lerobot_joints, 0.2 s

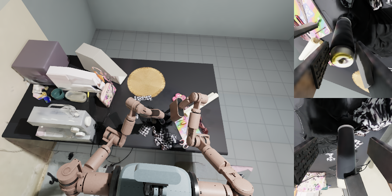R joints -43 109 102 -75 3 123 96, 487 -90 172, -6 40 -91, -100 -4 5, 69. L joints 27 111 101 71 -17 -111 -29, 474 -25 195, 24 -40 -88, 13 92 -38, 35. Camera 6 37 1299, 49 3 -87, 8 -100 1
{"right_j1.pos": -42.6, "right_j2.pos": 108.7, "right_j3.pos": 101.6, "right_j4.pos": -75.5, "right_j5.pos": 3.5, "right_j6.pos": 123.4, "right_j7.pos": 96.1, "right_grip.pos": 85, "left_j1.pos": 27.0, "left_j2.pos": 110.7, "left_j3.pos": 101.1, "left_j4.pos": 70.6, "left_j5.pos": -17.4, "left_j6.pos": -111.2, "left_j7.pos": -28.9, "left_grip.pos": 43}

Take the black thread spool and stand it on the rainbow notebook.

{"right_j1.pos": -42.9, "right_j2.pos": 110.5, "right_j3.pos": 101.8, "right_j4.pos": -76.8, "right_j5.pos": 4.5, "right_j6.pos": 124.1, "right_j7.pos": 99.1, "right_grip.pos": 85, "left_j1.pos": 27.0, "left_j2.pos": 110.7, "left_j3.pos": 101.1, "left_j4.pos": 70.6, "left_j5.pos": -17.4, "left_j6.pos": -111.2, "left_j7.pos": -28.9, "left_grip.pos": 29}
